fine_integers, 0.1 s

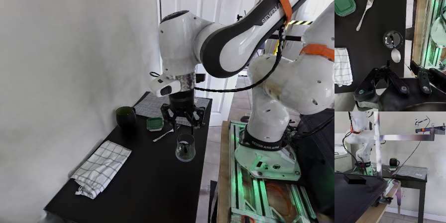R 264 97 204, -8 -3 -100, -100 3 8, 60. Camera 177 513 572, 27 -78 -56, -95 -31 -3
26381,9726,20443,21383,-21955,-514,5978

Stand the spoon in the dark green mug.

26741,9697,20062,21808,-21781,-407,5960
